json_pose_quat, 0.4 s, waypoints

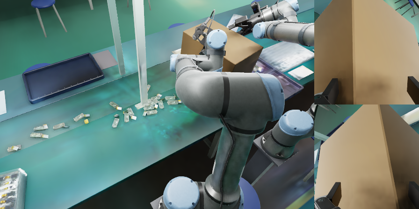R 569 -413 328, 55 60 -58, 4 -71 -70, 88. L 542 -236 325, 62 -52 -58, 6 -71 70, 88. Camera -161 495 956, 56 -33 -76, -50 -87 0
{"right": {"position": [0.569, -0.413, 0.328], "rotation": [0.370, -0.883, 0.093, -0.273], "gripper": 0.088}, "left": {"position": [0.542, -0.236, 0.325], "rotation": [0.348, 0.877, 0.150, 0.296], "gripper": 0.088}}

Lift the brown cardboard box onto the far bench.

{"right": {"position": [0.573, -0.410, 0.330], "rotation": [0.375, -0.881, 0.089, -0.274]}, "left": {"position": [0.544, -0.239, 0.329], "rotation": [0.354, 0.875, 0.146, 0.297]}}
